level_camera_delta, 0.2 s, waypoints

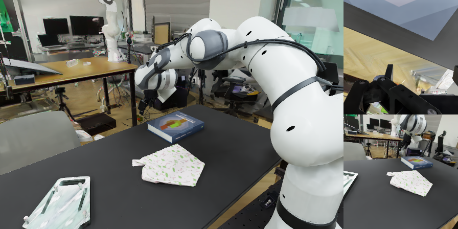R -138 473 1112, -28 92 28, -45 14 -88, 86. Camera 580, 0 41 91, 100 0 0

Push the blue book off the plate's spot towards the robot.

R494505510501497502500
